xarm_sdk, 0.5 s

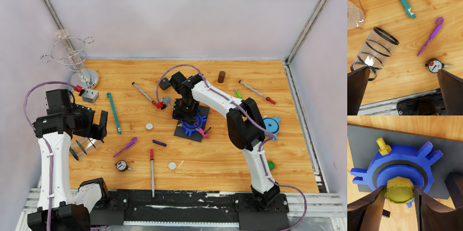R 345 -43 58, 2 15 -99, 99 -12 1, 41. L 218 325 204, 55 -15 -82, -26 -97 1, 93. Camera -163 7 962, 50 3 -86, 2 -100 -2
right.set_servo_cartesian([345.4, -42.5, 57.7, 179.7, -8.5, 83.1])
right.set_gripper_position(370)
left.set_servo_cartesian([217.8, 325.1, 204.5, 179.7, -34.8, -14.7])
left.set_gripper_position(850)

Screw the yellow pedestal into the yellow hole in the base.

right.set_servo_cartesian([351.6, -44.2, 55.3, 180.0, -8.8, 41.1])
right.set_gripper_position(0)
left.set_servo_cartesian([217.7, 325.0, 204.4, 179.7, -34.7, -14.6])
